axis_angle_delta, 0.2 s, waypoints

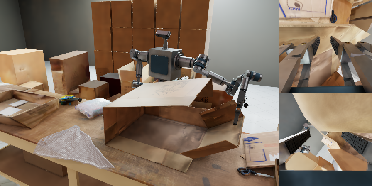R 239 361 244, 15 98 10, 65 -3 -76, 92. L 339 833 196, 60 10 -79, 77 17 61, 34. Camera 1701 1195 862, -70 -63 -34, -67 74 0

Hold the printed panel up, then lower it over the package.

right position: 0.0 0.0 -0.1; rotation: -0.80 -0.60 0.06 0.1
left position: 0.0 0.0 1.5; rotation: -0.64 -0.74 -0.21 0.5; gripper: 7.0
